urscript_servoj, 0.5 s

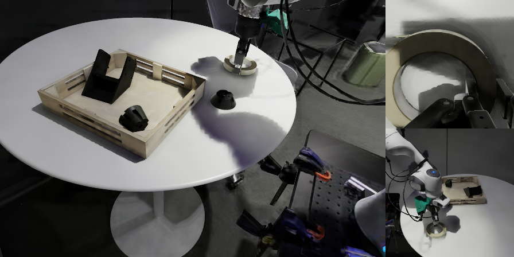R joints -6 14 -22 -125 8 138 -43, 491 -258 20, -1 1 -100, -18 98 1, 20. Camera 323 432 382, 29 -67 -69, -87 -48 10
servoj([-0.1083, 0.2518, -0.3768, -2.1843, 0.1407, 2.4130, -0.7450])
rq_move(195)

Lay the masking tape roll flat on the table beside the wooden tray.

servoj([-0.1131, 0.2518, -0.3679, -2.1988, 0.1427, 2.4369, -0.7454])
rq_move(241)
